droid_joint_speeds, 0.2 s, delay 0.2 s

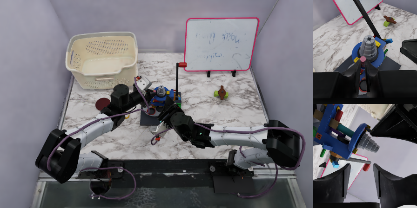R joints 69 77 38 15 37 -100, 258 -17 203, 83 45 -34, 7 52 85, 48. L joints -32 72 34 30 20 2, 313 57 198, 62 -77 -16, -78 -63 1, 10. Camera -168 55 940, 49 -1 -87, -1 -100 1

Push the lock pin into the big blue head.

[0.00, 0.00, 0.00, 0.00, 0.00, 0.00, 0.47, -0.18, -0.03, -0.05, 0.03, -0.41, -0.07, 1.00]
